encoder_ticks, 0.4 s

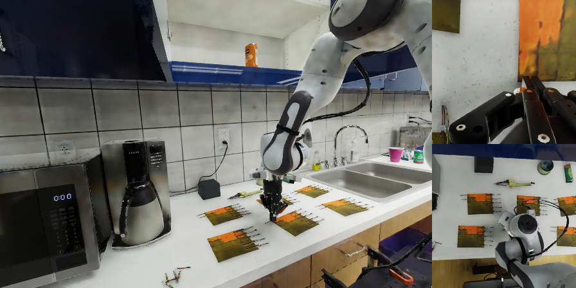R joints -12 22 13 -140 -14 160 -83, 474 28 22, -2 1 -100, -100 -8 2, 5. Camera -46 487 424, 91 -39 -13, -40 -91 -5
1916,2303,2192,458,1894,3866,1098,5

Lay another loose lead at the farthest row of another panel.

1926,2314,2180,460,1882,3890,1109,0
